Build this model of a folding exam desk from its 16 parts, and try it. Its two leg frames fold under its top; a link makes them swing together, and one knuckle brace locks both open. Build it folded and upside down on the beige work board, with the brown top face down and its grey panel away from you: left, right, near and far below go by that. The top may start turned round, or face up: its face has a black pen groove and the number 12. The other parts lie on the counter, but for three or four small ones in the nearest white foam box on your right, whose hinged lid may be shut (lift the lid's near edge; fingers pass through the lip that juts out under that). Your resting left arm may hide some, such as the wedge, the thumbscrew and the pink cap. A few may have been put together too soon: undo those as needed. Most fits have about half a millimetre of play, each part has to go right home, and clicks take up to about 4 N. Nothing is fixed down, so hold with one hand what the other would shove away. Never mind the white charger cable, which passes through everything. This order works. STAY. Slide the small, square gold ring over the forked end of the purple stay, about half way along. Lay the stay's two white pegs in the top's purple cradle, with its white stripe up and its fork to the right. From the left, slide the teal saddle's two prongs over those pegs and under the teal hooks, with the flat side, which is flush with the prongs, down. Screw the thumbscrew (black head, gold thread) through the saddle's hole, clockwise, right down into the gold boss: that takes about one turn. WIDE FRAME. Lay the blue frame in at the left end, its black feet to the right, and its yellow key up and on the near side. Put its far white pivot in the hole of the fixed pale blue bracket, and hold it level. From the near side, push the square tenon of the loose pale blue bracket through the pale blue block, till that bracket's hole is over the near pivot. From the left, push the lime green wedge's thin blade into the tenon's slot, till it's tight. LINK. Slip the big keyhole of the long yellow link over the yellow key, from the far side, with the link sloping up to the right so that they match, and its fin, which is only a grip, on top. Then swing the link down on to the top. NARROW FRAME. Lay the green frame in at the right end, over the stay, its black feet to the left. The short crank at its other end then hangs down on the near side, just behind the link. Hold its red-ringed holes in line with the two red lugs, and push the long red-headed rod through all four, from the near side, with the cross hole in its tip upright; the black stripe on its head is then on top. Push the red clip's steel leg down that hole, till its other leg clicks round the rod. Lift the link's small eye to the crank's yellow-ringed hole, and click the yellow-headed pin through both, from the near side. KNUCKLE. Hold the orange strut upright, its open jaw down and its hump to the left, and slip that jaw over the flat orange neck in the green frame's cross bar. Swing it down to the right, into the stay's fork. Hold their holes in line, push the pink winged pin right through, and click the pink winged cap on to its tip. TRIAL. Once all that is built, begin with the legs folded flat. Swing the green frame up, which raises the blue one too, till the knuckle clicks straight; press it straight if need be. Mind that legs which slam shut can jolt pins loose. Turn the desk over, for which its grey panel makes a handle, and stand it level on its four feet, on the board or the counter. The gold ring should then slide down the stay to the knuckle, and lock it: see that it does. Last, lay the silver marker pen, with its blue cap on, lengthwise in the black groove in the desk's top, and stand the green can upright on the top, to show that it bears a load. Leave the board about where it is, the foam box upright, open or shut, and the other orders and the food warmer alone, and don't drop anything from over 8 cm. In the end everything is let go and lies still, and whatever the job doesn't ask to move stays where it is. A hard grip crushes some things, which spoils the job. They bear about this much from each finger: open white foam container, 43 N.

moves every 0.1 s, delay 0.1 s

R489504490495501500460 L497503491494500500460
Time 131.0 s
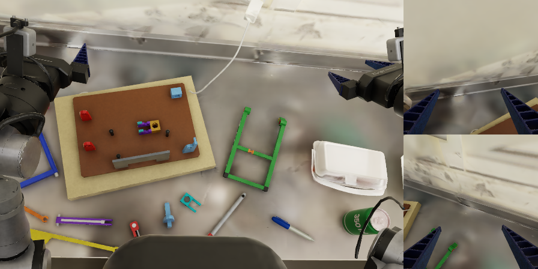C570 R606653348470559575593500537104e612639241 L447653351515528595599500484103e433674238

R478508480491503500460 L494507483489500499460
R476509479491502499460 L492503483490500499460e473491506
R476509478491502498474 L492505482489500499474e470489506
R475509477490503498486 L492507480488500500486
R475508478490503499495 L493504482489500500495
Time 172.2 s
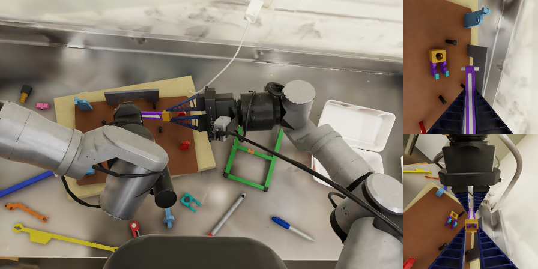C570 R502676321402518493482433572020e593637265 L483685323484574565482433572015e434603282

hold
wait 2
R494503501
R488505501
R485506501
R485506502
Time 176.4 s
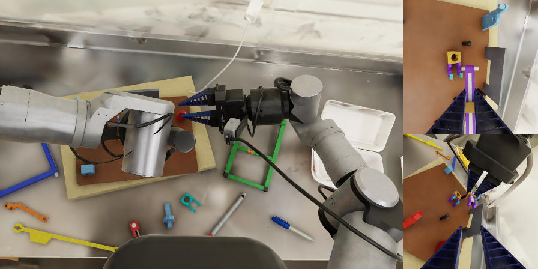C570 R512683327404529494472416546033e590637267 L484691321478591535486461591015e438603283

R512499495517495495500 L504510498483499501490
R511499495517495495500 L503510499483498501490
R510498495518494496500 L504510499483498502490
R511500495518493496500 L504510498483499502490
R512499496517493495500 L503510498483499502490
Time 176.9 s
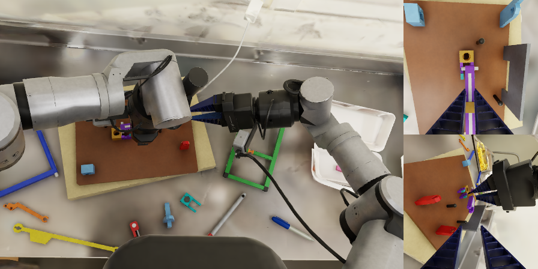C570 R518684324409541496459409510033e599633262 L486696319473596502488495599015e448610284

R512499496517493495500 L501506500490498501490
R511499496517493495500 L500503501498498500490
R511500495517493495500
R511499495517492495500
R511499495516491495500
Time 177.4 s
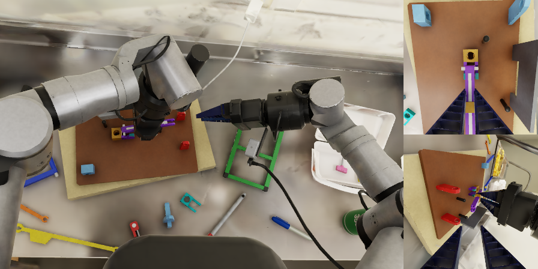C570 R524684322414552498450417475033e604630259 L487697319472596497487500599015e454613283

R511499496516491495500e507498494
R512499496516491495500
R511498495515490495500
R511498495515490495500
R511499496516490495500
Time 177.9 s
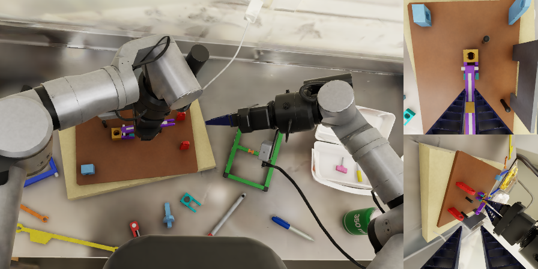C570 R530684320421561499450434444033e608628256 L487698319472596497487500599015e454613283

R512500496515490494500
R511499496514489494500
R511498496514489495500
R511498496515489495500
R512500495514488494500
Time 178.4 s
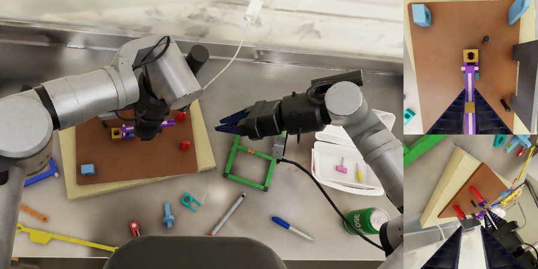C570 R536684317428570502458458420033e610624254 L487698319472596497487500599015e454612283

R511499495514488494500
R511498496514488494500 Le502495500
R511499496513487494500 Le502494500
R512500495512487493500 L499498502
R512498496512487493500
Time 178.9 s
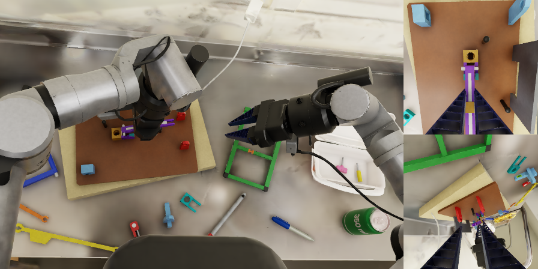C570 R543684315437578503475484404033e613621252 L486698319472596497487500599015e454612283

R511498496512486494500
R511498496512486494500
R511499496512486493500
R511498496512486493500
R511498496511486493500
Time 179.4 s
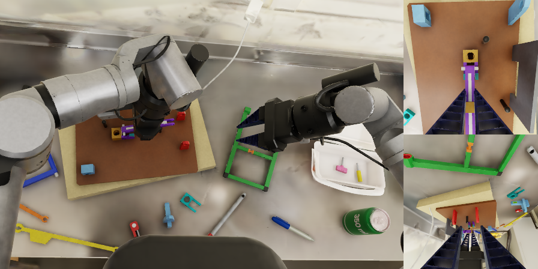C570 R549684313447584506500507400033e614618250 L486697319472596497487500599015e454611283

R511499496511486493500
R511498496510485493500
R511498495510485493500
R511498496510485493500
R511499496509484493500e502499497
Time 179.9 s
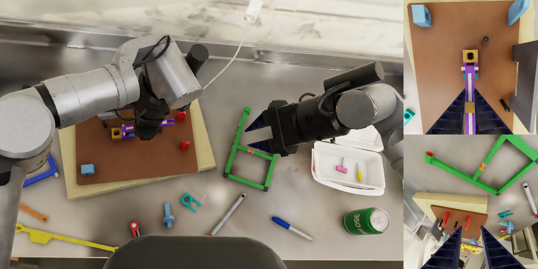C570 R554684311456589508527522406033e616615249 L486697319472596497487500599015e454611283

R512499496508484492500e501499498
R510499496508485493500
R511499495508484493500
R512499496508484492500
R511499496508484492500
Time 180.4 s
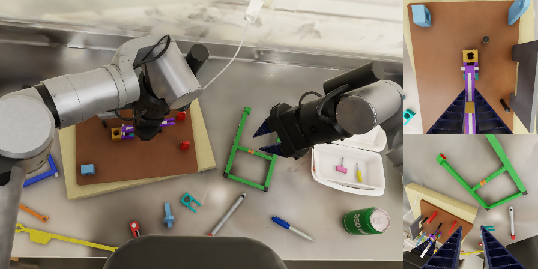C570 R560684309466594510556529422033e617613247 L486697319472596497487500599015e454611283

R511499495507484492500
R512499495506484491500
R511499495506483491500
R511499495506483492500
R512499495505483492500
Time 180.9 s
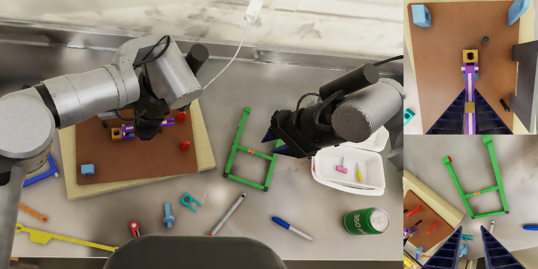C570 R566683307478597513581526447033e617610247 L486697319472596497487500599015e454611283

R512499495505483491500
R511499496505484491500
R511500495504483491500
R512500495503483491500
R511499496503485492500
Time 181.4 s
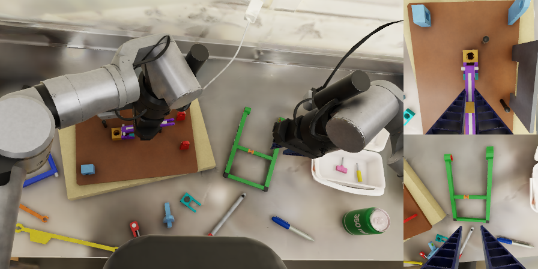C570 R573683305490598515597513479033e618608246 L486697319472596497487500599015e454611283

R509499496502487493500
R507499496502489494500
R507500497502490495500
R507500497501490495500
R507500497501490494500
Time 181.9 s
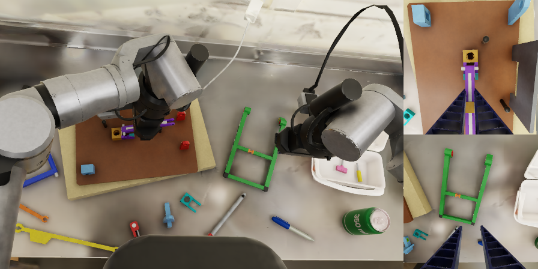C570 R577683303498599517600503500033e618607245 L486697319472596497487500599015e454611283

R505499498501493496500
R502499498500497498500
hold
hold
hold
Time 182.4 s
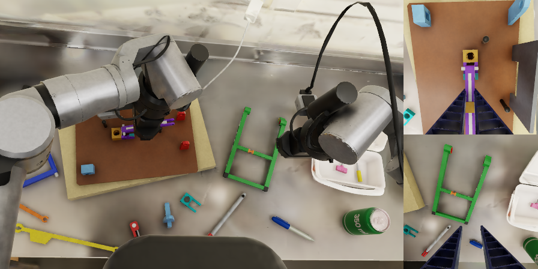C570 R578683303500598517600500504033e618606245 L487698319473596497487500599015e454611283

hold
L500501500500500499490
L500501501500500498490
L500504501
L501506500
L501506500
L500503500
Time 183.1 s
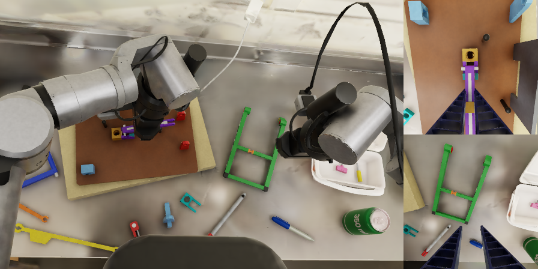C570 R578683303500599517600500504033e618606245 L487699320474596496486500599015e454612283

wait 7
L499500501
L498501501
L498502501
L499503500
L501505500
L501507500
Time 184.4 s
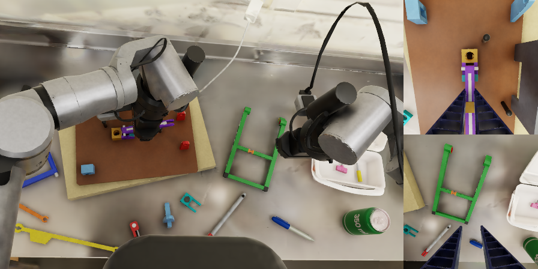C570 R578683303500599517600500504033e618606245 L486701320474597497486500599015e454613283

L501506500
L500502500
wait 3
L501500500
L502501500
L502502500
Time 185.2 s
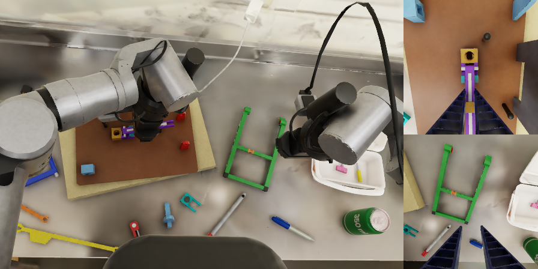C570 R578683303500599517600500504033e618606245 L487702320474597496487500599015e454614283

L501502500
L500504500
L501505500
L500503500
hold
